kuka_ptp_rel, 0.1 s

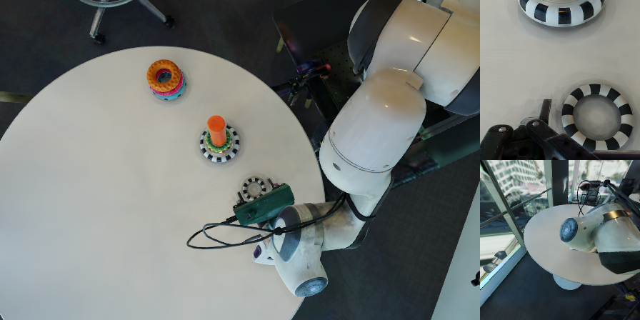R joints 22 36 10 -114 -47 111 -25, 476 126 12, -1 -73 -68, -100 0 1, 81. Camera 568 238 1066, -8 -18 -98, -91 41 0

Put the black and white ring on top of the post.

PTP_REL {A1 -0.04, A2 0.11, A3 -0.02, A4 -0.04, A5 -0.07, A6 0.14, A7 0.01}
GRIP(80.5)
